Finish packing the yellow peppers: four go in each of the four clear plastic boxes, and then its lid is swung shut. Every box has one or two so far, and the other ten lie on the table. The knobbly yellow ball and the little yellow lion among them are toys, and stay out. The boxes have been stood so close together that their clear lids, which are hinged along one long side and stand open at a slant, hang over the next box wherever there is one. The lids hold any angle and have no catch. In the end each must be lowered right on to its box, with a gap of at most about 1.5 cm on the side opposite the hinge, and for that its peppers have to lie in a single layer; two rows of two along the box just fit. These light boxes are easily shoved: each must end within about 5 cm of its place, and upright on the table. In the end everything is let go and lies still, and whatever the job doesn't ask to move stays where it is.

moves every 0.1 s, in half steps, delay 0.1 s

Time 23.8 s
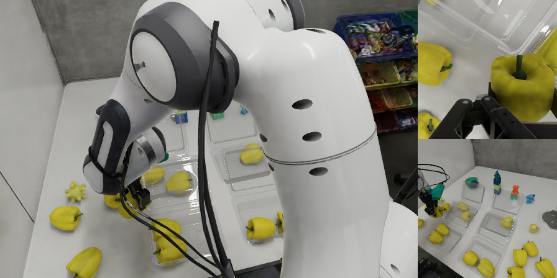C541 R447683388500600500572500430061e505534333

R597464480499538501490
R577468481499530501490
R580472481499532501490
R583476481499534501490
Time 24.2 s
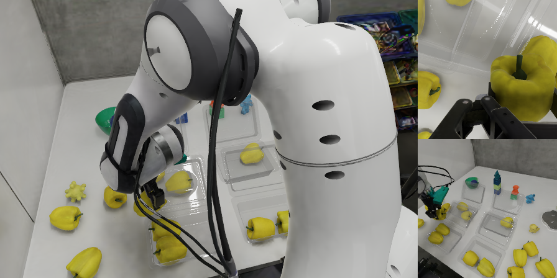C541 R460682387500600500560500420061e510529331

R593478482499538501490
R573480483499530501490
R576484483499532501490
R576488483499532501490
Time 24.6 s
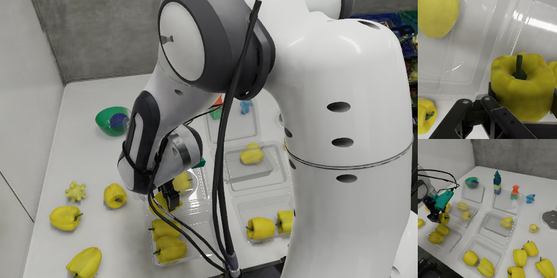C541 R471682387500600501549500413061e514527330

R577492484499534501490
R572492484497530500490
R557494485499528501490
R543496485499524501490
